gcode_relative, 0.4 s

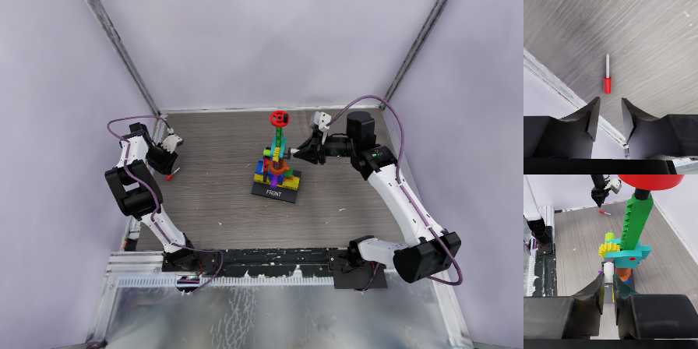R 269 -83 318, 26 93 -25, 97 -26 2, 13. L 361 435 76, 28 -18 -94, -62 -79 -4, 36. Camera -164 11 956, 49 2 -87, -1 -100 -3

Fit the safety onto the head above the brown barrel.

T1 G91 G1 X0.0 Y0.0 Z0.0 A0.0 B0.0 C0.0 S0.0
T2 G91 G1 X3.7 Y10.1 Z-3.8 A1.6 B1.8 C0.2 S35.9
